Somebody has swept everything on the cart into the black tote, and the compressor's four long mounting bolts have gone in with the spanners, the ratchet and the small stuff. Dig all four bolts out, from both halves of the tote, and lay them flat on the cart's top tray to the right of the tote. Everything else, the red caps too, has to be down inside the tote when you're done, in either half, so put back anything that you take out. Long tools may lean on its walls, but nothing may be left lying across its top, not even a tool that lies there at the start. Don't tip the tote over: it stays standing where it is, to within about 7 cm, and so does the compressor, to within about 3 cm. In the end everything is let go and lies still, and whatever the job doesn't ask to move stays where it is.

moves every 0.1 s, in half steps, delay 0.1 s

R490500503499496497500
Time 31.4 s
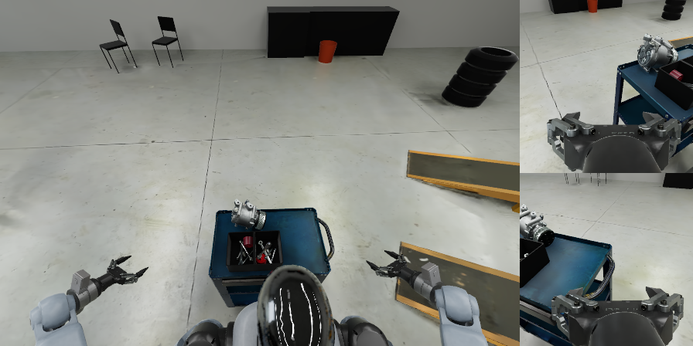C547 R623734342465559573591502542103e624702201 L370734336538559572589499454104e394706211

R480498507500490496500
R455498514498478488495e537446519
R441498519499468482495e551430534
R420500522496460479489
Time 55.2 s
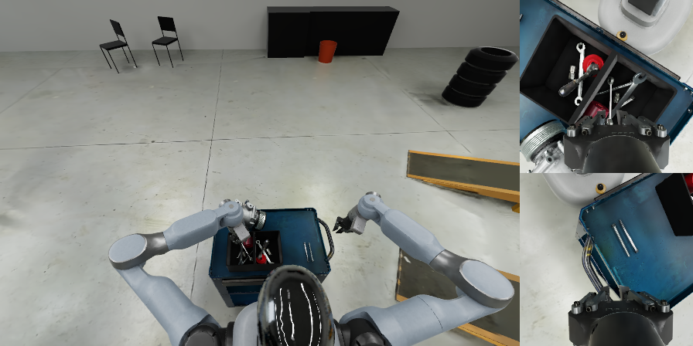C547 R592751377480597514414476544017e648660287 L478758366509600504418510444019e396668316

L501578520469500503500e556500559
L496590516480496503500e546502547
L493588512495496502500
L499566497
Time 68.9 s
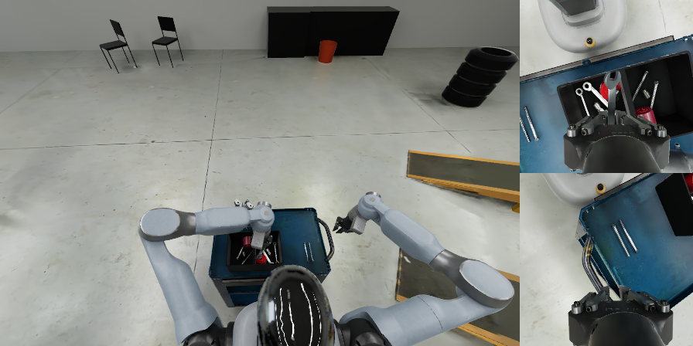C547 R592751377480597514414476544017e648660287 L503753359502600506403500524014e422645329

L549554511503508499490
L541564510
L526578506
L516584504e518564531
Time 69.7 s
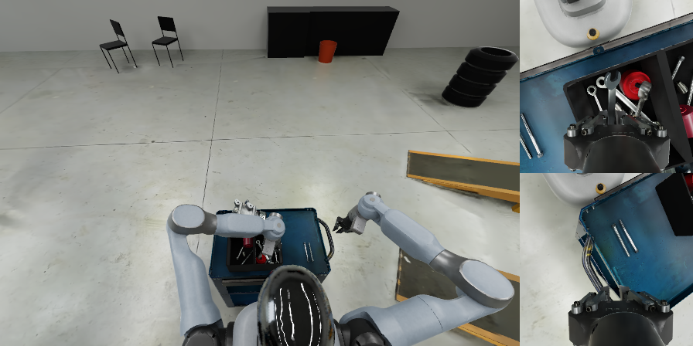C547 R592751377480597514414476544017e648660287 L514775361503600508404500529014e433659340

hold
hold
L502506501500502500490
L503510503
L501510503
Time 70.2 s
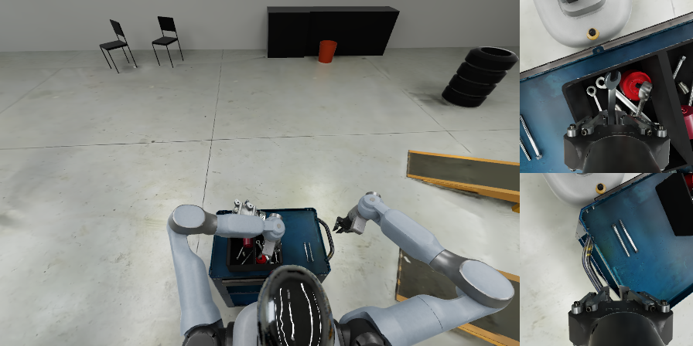C547 R592751377480597514414476544017e648660287 L514776361503600508404500529014e433659340

L499510502
L500514500
L500512500e495520502
L502506501500500500514e493518501
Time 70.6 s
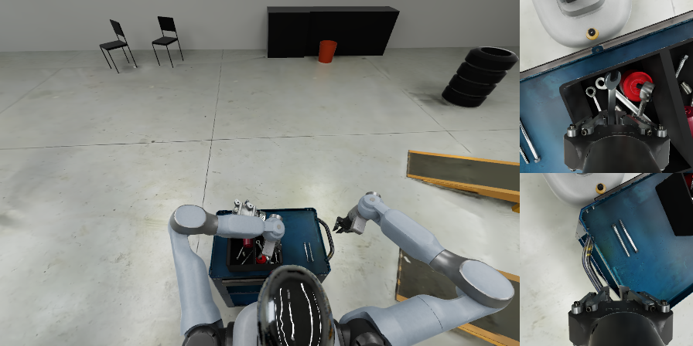C547 R592751377480597514414476544017e648660287 L514778361503600508405500530014e434661340

L500500500500500500512
L499498502500500500510
hold
hold
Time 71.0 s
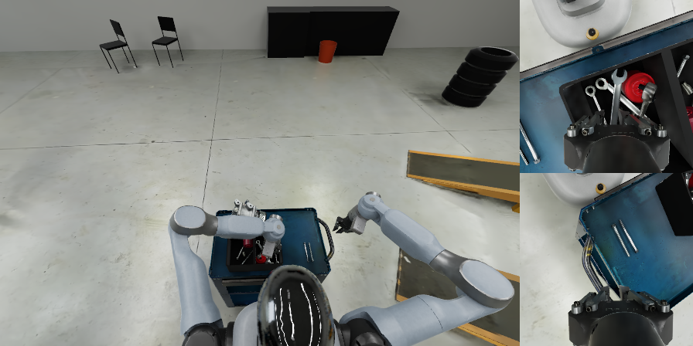C547 R592751377480597514414476544017e648660287 L514779361503600508405500530024e433663341

hold
L499488502
L500474500
L496452500
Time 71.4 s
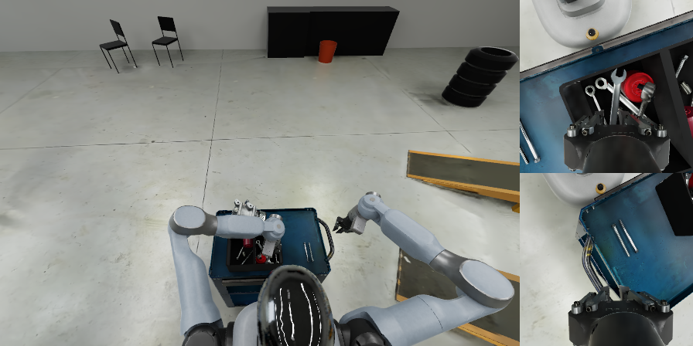C547 R592751377480597514414476544017e648660287 L514777361503600508404500530024e432662340

L490440498500504500500
L479438498498508499500
L472446495496512499500
L457456494496514499500
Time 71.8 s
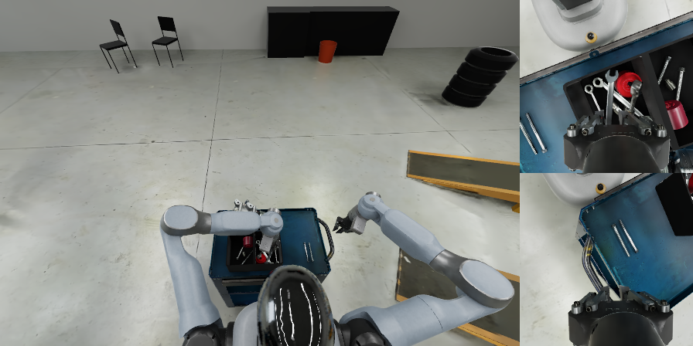C547 R592751377480597514414476544017e648660287 L511766361503600506406501533024e428656336

L447464492496516499500
L435474489494520498496
L427482488493522497500
L415494485491524494495
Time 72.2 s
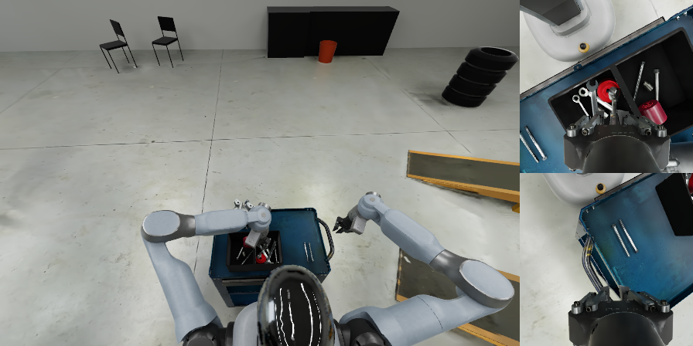C547 R592751377480597514414476544017e648660287 L499759360505600502411503546023e418651329

L407500484490526494500
L382494487492526499500e618278410
L356490489491520501500e576344414
L373486488492514503500e545398430
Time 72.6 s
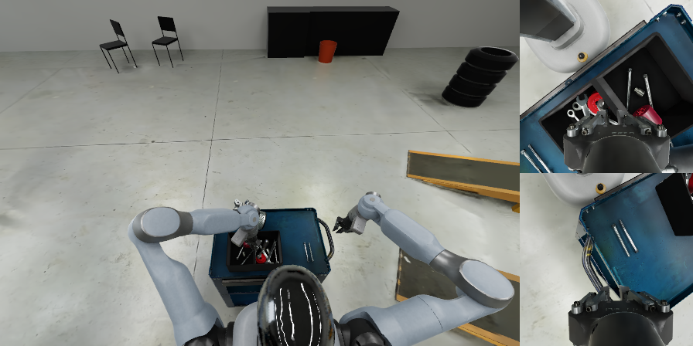C547 R592751377480597514414476544017e648660287 L490760358510599497419510558020e423631320

L409488489495508502500e524444456
L465496495
L495502496
hold
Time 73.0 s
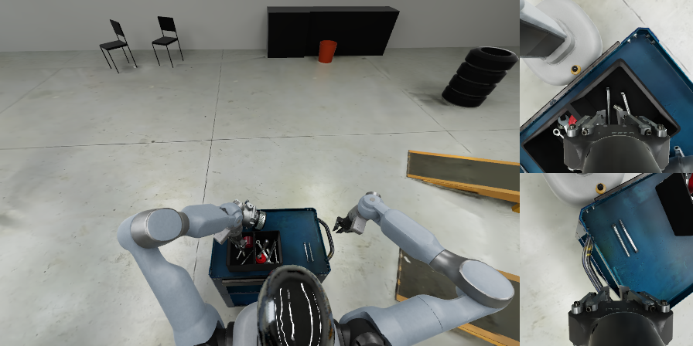C547 R592751377480597514414476544017e648660287 L475759357509599494422510562019e428619312

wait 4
L501514498
L503528497500498500500
L506560491499494502500e550508537
L510584491499494502500e556522553
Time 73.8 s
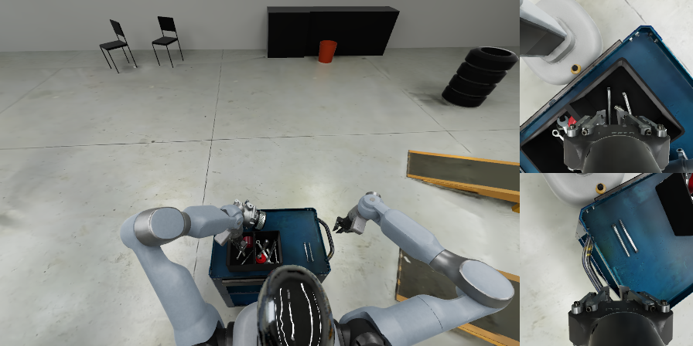C547 R592751377480597514414476544017e648660287 L476763357509599495421511561019e430621315

L506594485
L504592489
L502568494
L501546496
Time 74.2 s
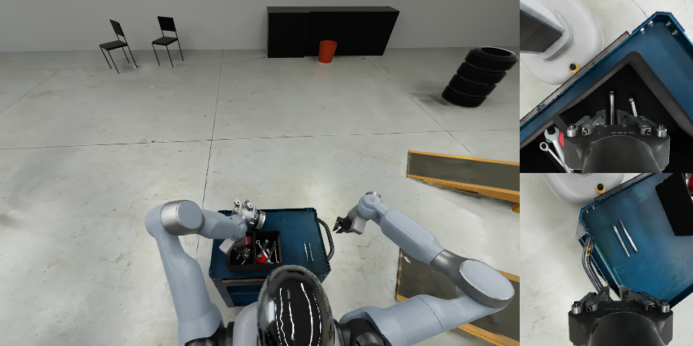C547 R592751377480597514414476544017e648660287 L478780354509599494420510560019e437628325

L501530503
L500526500e488526514
L499520502e485524511
L502518501
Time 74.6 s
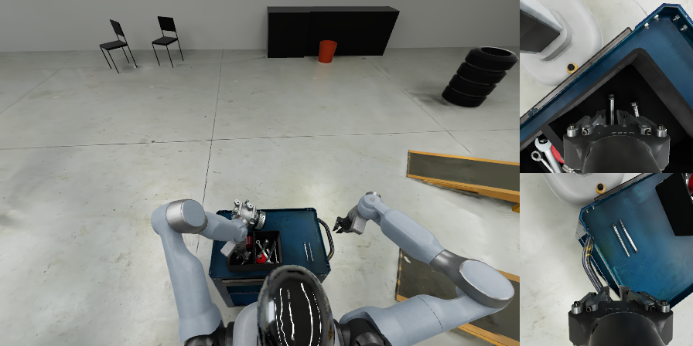C547 R592751377480597514414476544017e648660287 L478786354508599494420510559019e438633329

L503510503500498500481
L501504503500498500481
L501502503500500500489
L501500503500500500495
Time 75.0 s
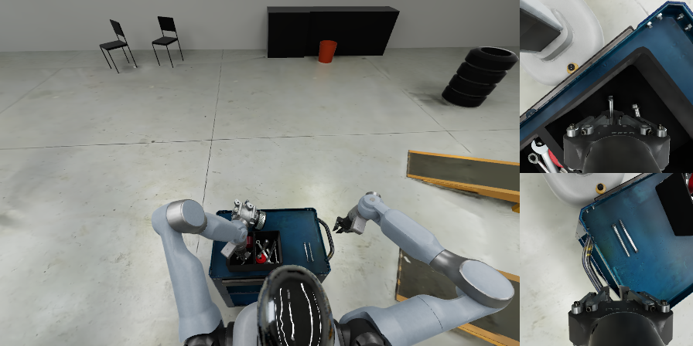C547 R592751377480597514414476544017e648660287 L478788354508599494420510559006e437635330

L501500503500500500495
L501500503500500500495
L499490502
L496482500
L487460499
L482448497
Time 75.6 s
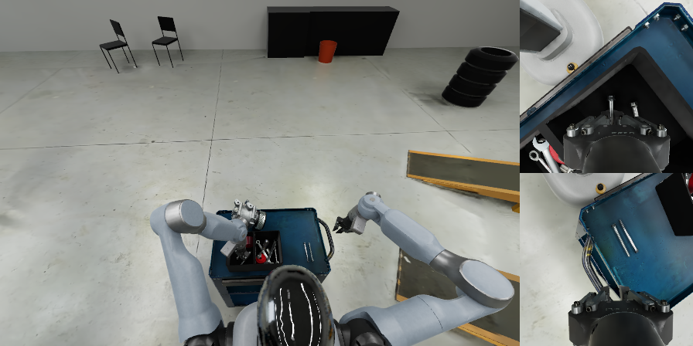C547 R592751377480597514414476544017e648660287 L478785354508599494420510559006e436633328

L472422500
L465404497
L467404502
L470416499e509438435
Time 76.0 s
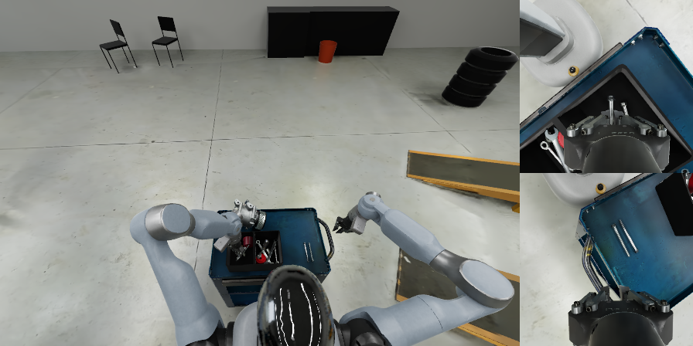C547 R592751377480597514414476544017e648660287 L473770354508599494420510559006e431623318

L479444498e531448454
L482464501
L490486498
L496494499e511492494
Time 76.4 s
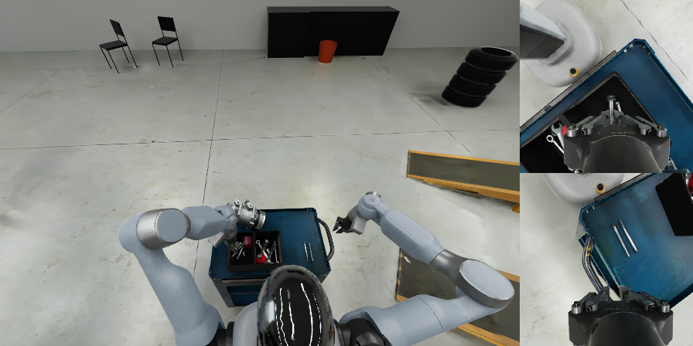C547 R592751377480597514414476544017e648660287 L469759354509599494420510559006e434615309

L497500497e512494498
hold
hold
hold
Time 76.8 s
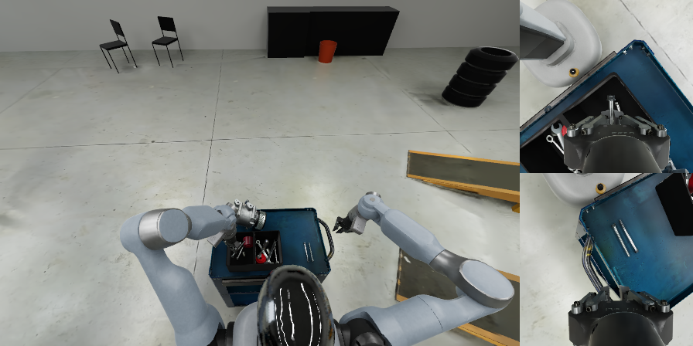C547 R592751377480597514414476544017e648660287 L469759354508599494420510559006e435614309

hold
L515500500
L532498502501496498495
L569498506501492498495
L595500506501488498495e566496522
L619500509501482496495
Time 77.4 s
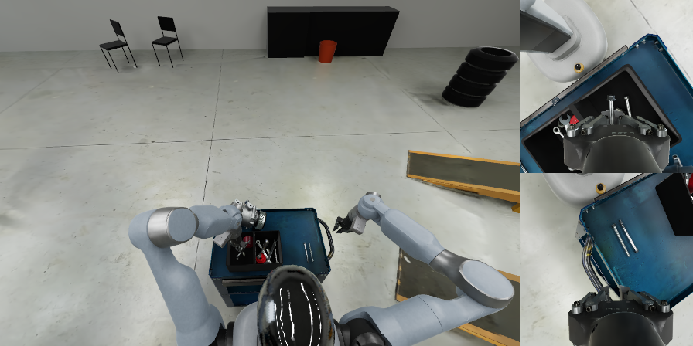C547 R592751377480597514414476544017e648660287 L478759354510599494417512554006e441613311

L627498512501478496495
L630498514503476497495e544516531
L630498516504474495495e523526535
L633498508499472491495
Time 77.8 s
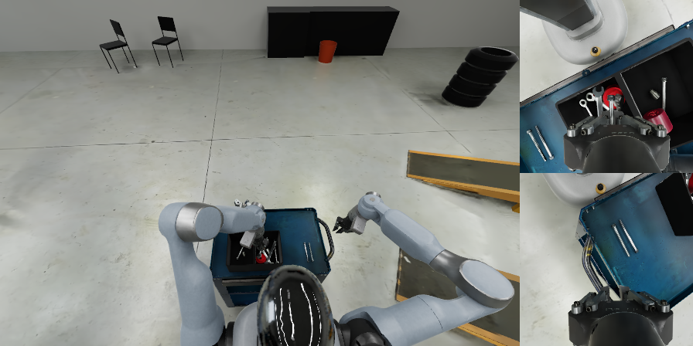C547 R592751377480597514414476544017e648660287 L504758356514599498409513538006e455614316

L631498512500472494495
L628500515502472494495e520544547
L627502512501472492495e494564562
L616516506497476490495
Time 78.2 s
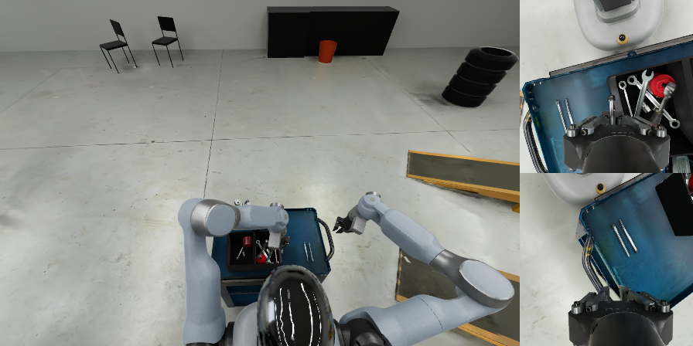C547 R592751377480597514414476544017e648660287 L530758358518598502403517518006e462621323

L605528508497480492495
L584554506498482495495e496610574
L569570504499482493495e492624572
L544588498496484494495
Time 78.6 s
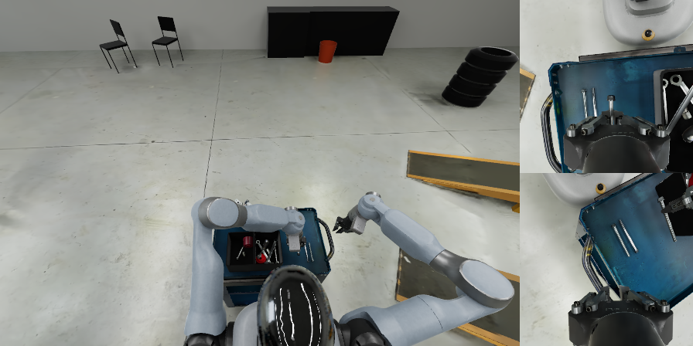C547 R592751377480597514414476544017e648660287 L548766360522597505402522503006e462638336

L527594498496488494495
L511580500499494497495e492592531
L501562498e484582524
L505538498
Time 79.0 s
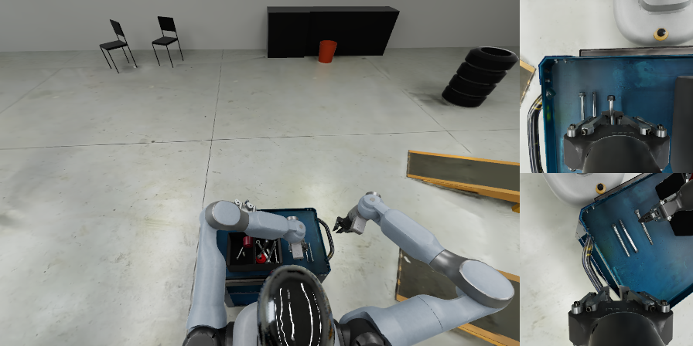C547 R592751377480597514414476544017e648660287 L553783360524597505403524497006e461657344

L505526498
L504512501500498500514e480546507
L502504501500500500513e471552508
L503500499498498499510
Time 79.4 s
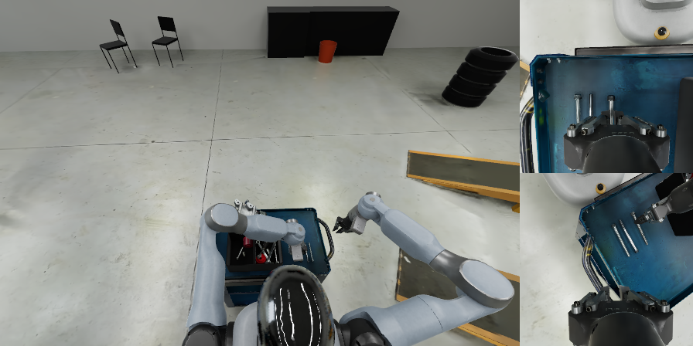C547 R592751377480597514414476544017e648660287 L553787360524597505403524496011e459666346

hold
hold
hold
hold
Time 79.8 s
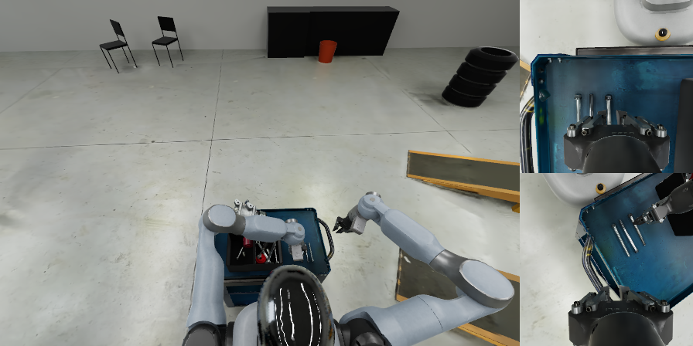C547 R592751377480597514414476544017e648660287 L553787360524597505403524495017e457669347

L503486499
L501474498
L500440500500502500500e471496497
L496416500502504501500e463490496
L487406499504506501500
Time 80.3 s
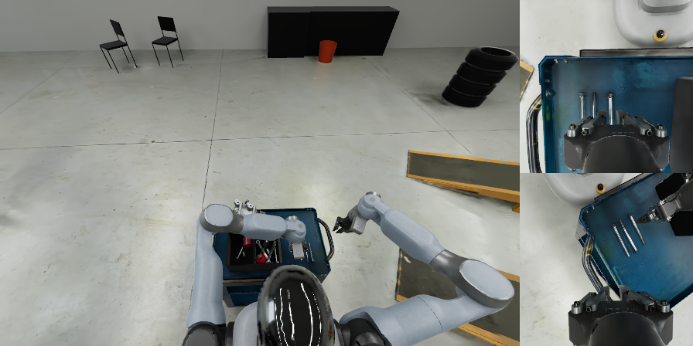C547 R592751377480597514414476544017e648660287 L552779360523597505403523496017e454667346

L474410496504510506500
L453424498505510509500
L441438498506510507500e444476484
L421460494505512509500e429490482
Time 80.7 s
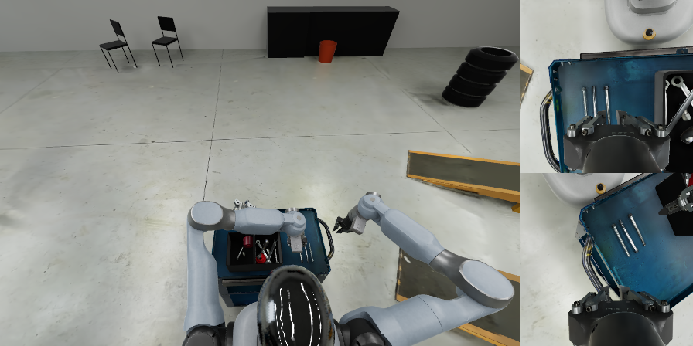C547 R592751377480597514414476544017e648660287 L546763360519598507402519502017e447658343

L411474492504514510500
L393488492506516513500
L380498493509516515500
L373504490507518516500
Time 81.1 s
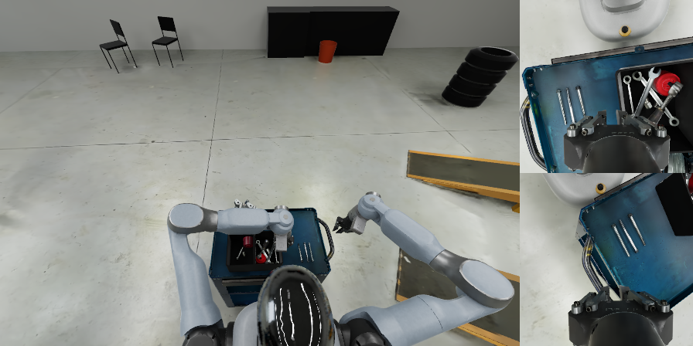C547 R592751377480597514414476544017e648660287 L526758360513599510401511512017e432655338

L374504486506520517500
L374502490507518516500
L375502489505516515500
L375502489503514514500
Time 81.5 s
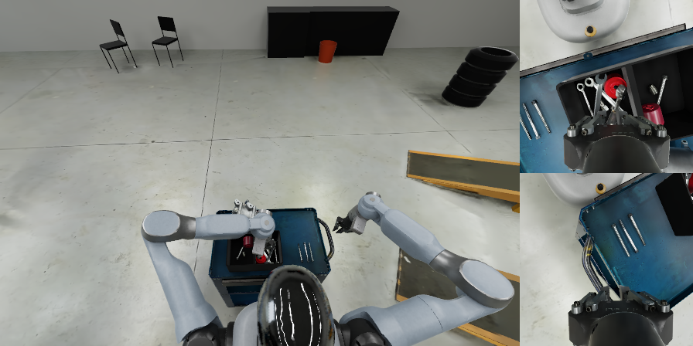C547 R592751377480597514414476544017e648660287 L501758359503599514403500525017e416653329

L379502490504514512500
L398502491503510510500
L416504490501506507500
L445502493500504504500
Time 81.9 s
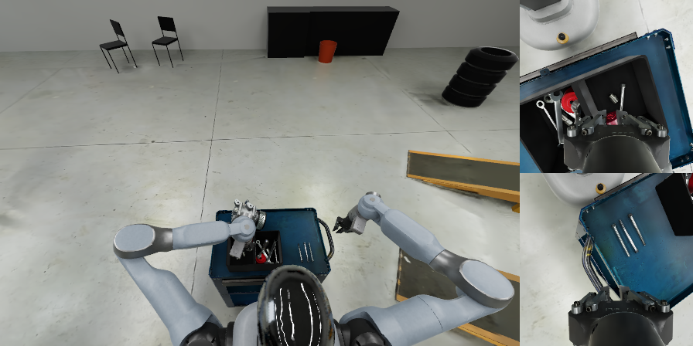C547 R592751377480597514414476544017e648660287 L478758359497599517406491533017e402654317

L464502494
L484500498
L494500498e500490496
Le503490499
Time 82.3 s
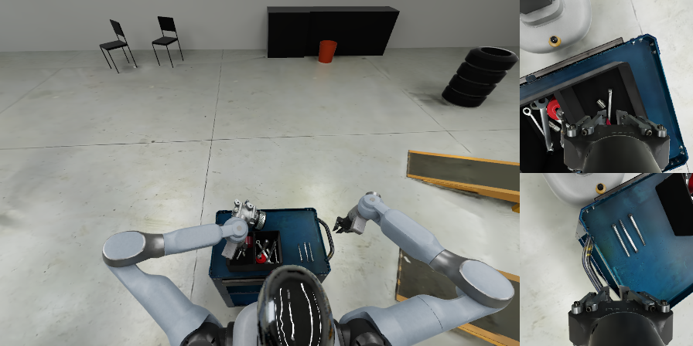C547 R592751377480597514414476544017e648660287 L472759358496598517406490534017e397655312

hold
hold
hold
L497514501
L497528503
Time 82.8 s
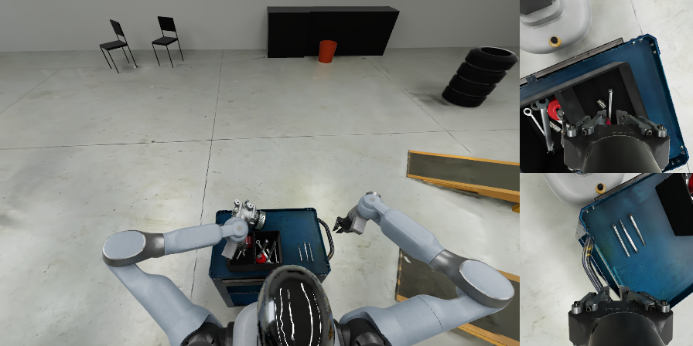C547 R592751377480597514414476544017e648660287 L472759358496598517407490534017e397655313

L495562507
L493586512
L492596510e517534533
L493590512e521528532
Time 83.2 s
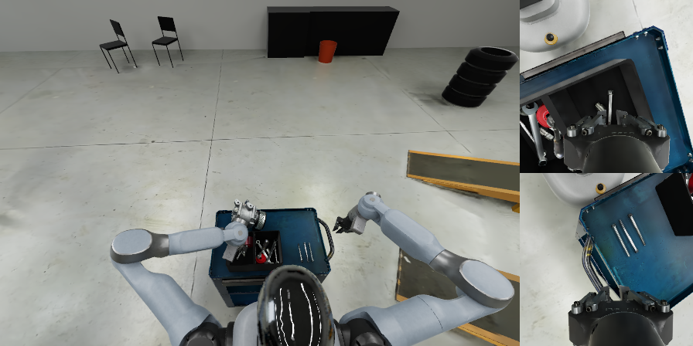C547 R592751377480597514414476544017e648660287 L471772360496598517407490534017e398660316

L494566510
L493548506
L498530506
L499526504
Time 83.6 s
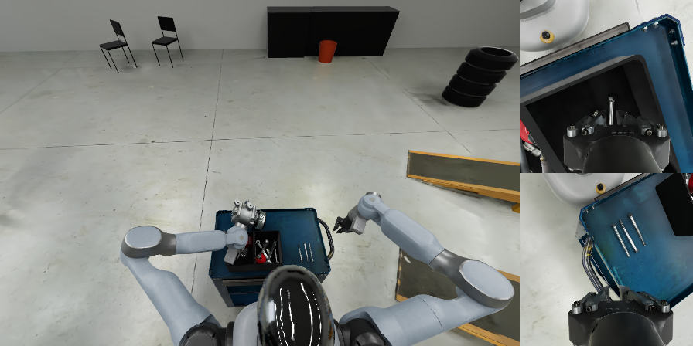C547 R592751377480597514414476544017e648660287 L470784362496598517407490534017e401664321

L500520504e514496512
L499520504e514492512
L496510505501502503483
L497504503500500500483
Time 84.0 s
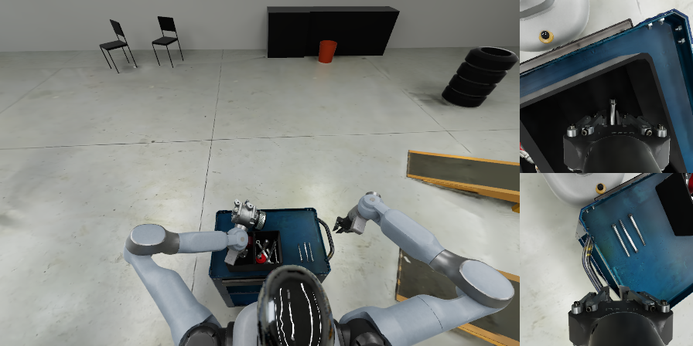C547 R592751377480597514414476544017e648660287 L471788362496598517407490534014e403665322

L497500501500500500490
L499500502500500500495
L499500502500500500495
L497500501500500500495
L495496491497500503495
L490492481492500503495
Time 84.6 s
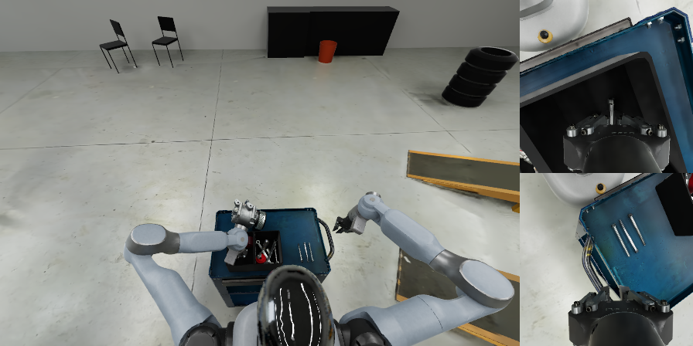C547 R592751377480597514414476544017e648660287 L470788362495599516407490534006e403665322

L490488472492500503495
L487486467492500503495
L491472468492500503495e502464490
L494456478495500502495e502452486
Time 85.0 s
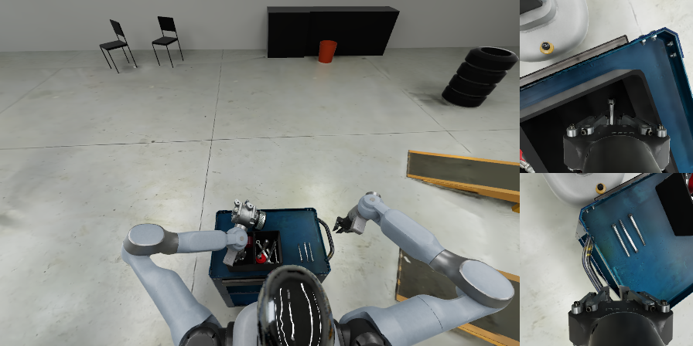C547 R592751377480597514414476544017e648660287 L468786356493599510407490534006e402661321

L499422493
L499402497
L502398505
L504404506
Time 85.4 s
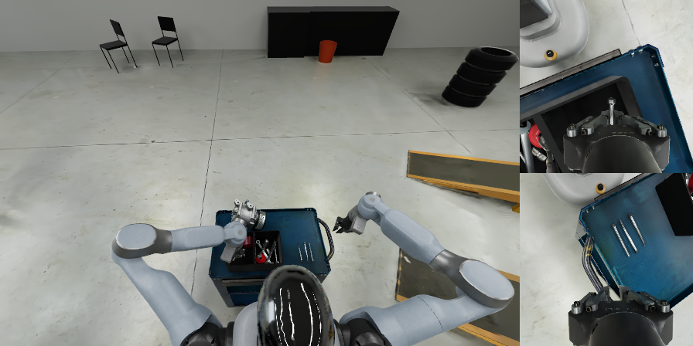C547 R592751377480597514414476544017e648660287 L467770354492599508407490535006e402651316

L503432503e503450471
L502456505e506460481
L499482497
L501494498
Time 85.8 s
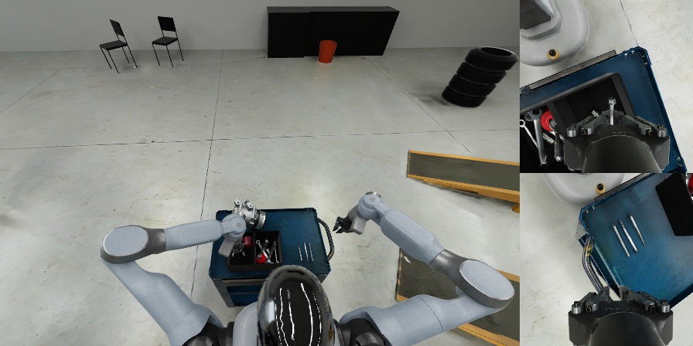C547 R592751377480597514414476544017e648660287 L467758355492599509407489535006e402643311

hold
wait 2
L516500498
L530500501
L565498505501496496495
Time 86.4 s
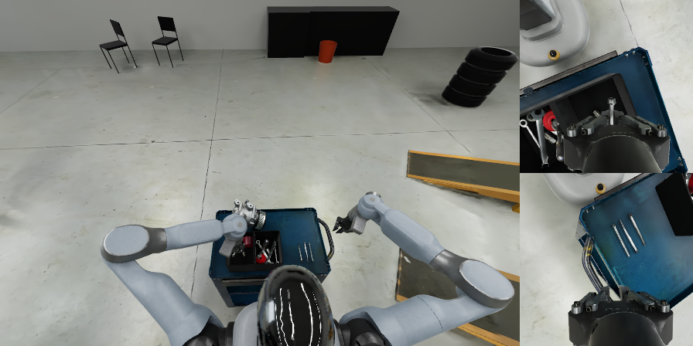C547 R592751377480597514414476544017e648660287 L469758354492599509407489535006e404642312

L594498508503490493495
L617496510505488493495
L625496511506486491495
L631496512506484490495
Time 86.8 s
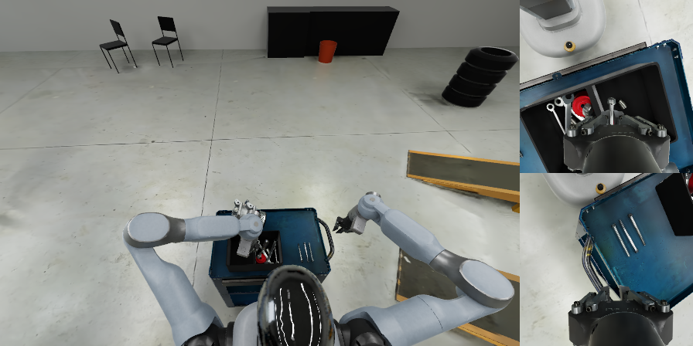C547 R592751377480597514414476544017e648660287 L489758355496599510404493527006e417639322

L629496511504482489495
L631496512504482489495
L630496514507482488495
L623500511504484489495e572540546
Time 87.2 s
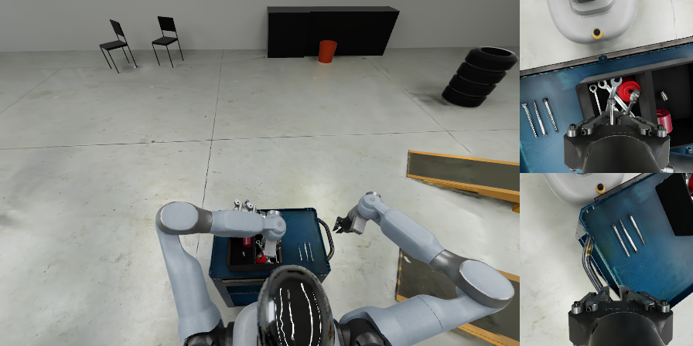C547 R592751377480597514414476544017e648660287 L515757357502599513401500515006e436639332

L615506508503484488495e564554545
L598524507502484490495
L586538507501488492495
L567560505501488492495e542574534
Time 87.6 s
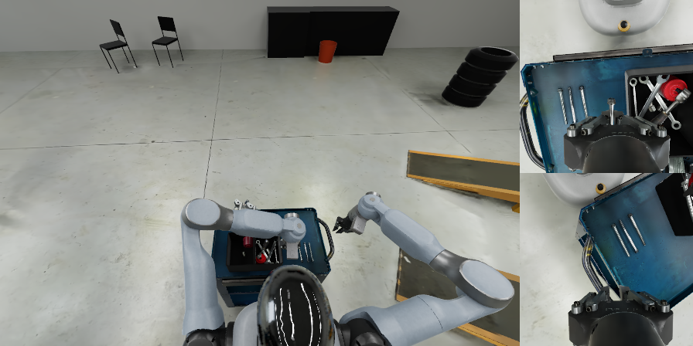C547 R592751377480597514414476544017e648660287 L537760358507598516400507504006e449648340

L552574506501488492495e530590534
L529592497499490493495
L518596499500492494495
L503580499e500580515
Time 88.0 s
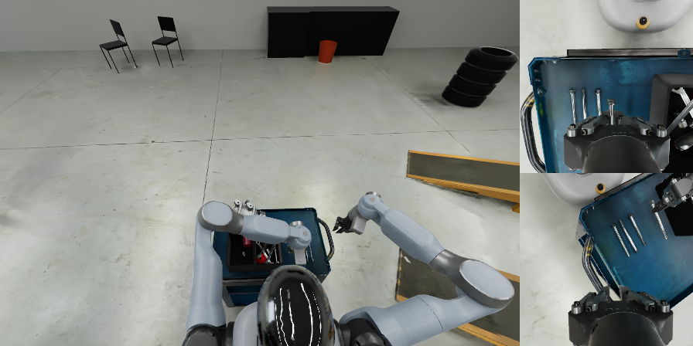C547 R592751377480597514414476544017e648660287 L546776359512598518401512497006e456662345

L501560498e494576510
L503536499
L501524503
L500512504500500500514e490536503
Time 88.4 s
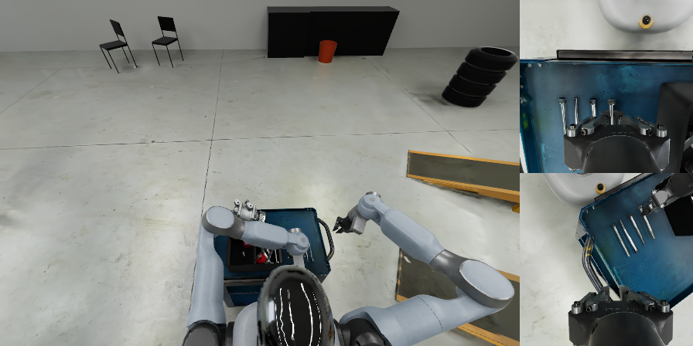C547 R592751377480597514414476544017e648660287 L546787358512598518401513496006e456674347

L499504502500500500513e487540501
L503500499498498499510
hold
hold
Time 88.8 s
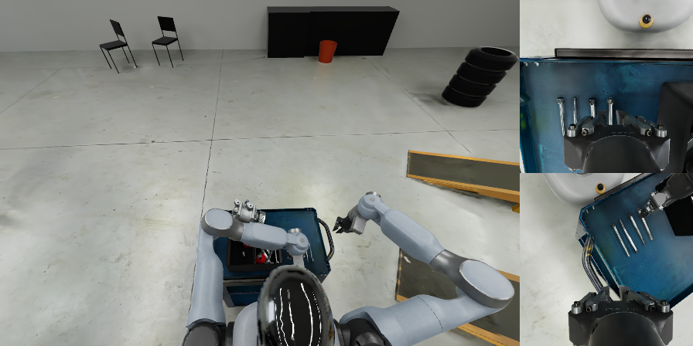C547 R592751377480597514414476544017e648660287 L546788358511598518401512496017e454678347

hold
L500486500
L500472500
L501434503
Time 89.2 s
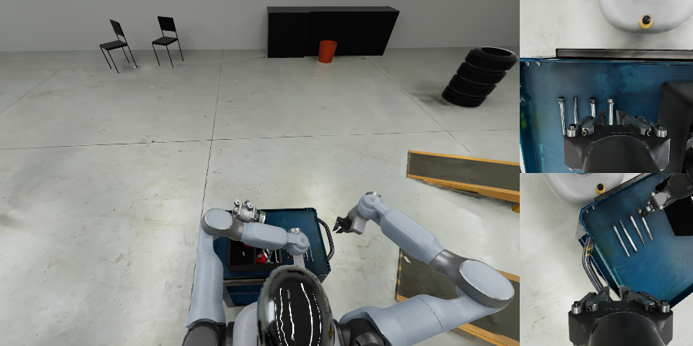C547 R592751377480597514414476544017e648660287 L546786358511598517401512496017e454677347

L499406502501498498500e474474496
L503388503500490494500e466470493
L501390498497486492500
L493400495497486492526
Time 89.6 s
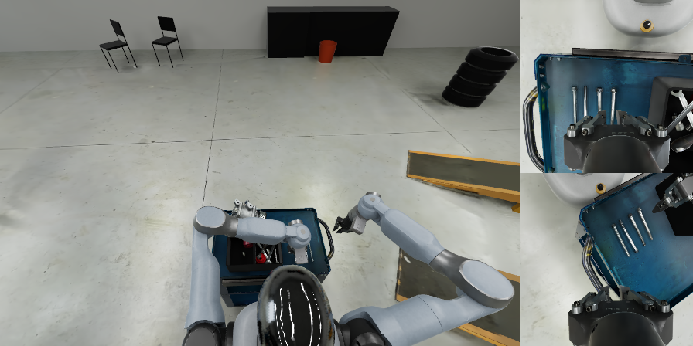C547 R592751377480597514414476544017e648660287 L546768358512598517401514491017e449672346

L481414493497486492526
L461436478496486494540
L450448469496486494536e440452473
L440462461496488494540e433452469
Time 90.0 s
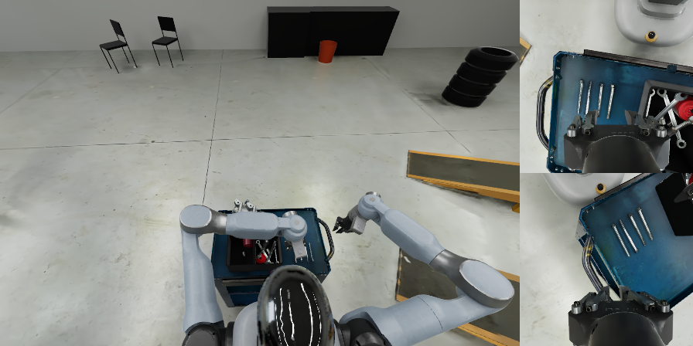C547 R592751377480597514414476544017e648660287 L541752355516598515404519480055e440665343

L435468463500490496536
L450482469498494499529
L468488477498498499516
L487494490500498500507e486480488
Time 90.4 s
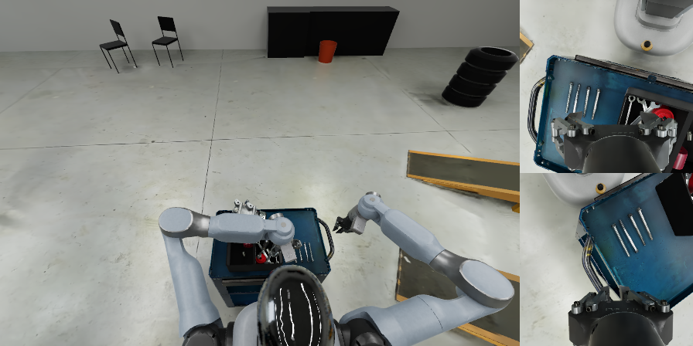C547 R592751377480597514414476544017e648660287 L530747349517597514406520473099e428659338

L494496498e497480492
L499498502
hold
hold
